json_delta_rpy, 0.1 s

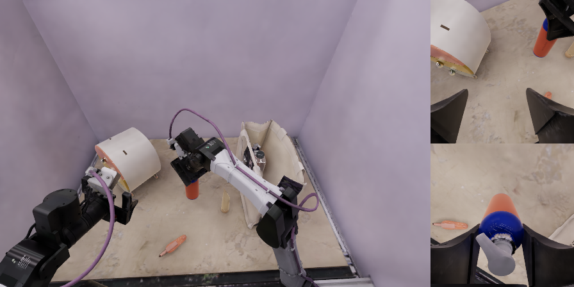R 358 25 200, 39 34 -85, 65 -76 0, 54. L 238 224 291, 87 -32 -37, -38 -92 -11, 87. Camera -86 -33 839, 70 -5 -71, -5 -100 2

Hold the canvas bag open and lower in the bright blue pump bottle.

{"right": {"position": {"x": -2.9, "y": -5.5, "z": 6.8}, "rotation": {"roll": 0.3, "pitch": -0.1, "yaw": -0.6}, "grip": 0.17}, "left": {"position": {"x": 2.5, "y": -9.6, "z": -1.9}, "rotation": {"roll": 0.1, "pitch": -0.4, "yaw": -2.5}}}
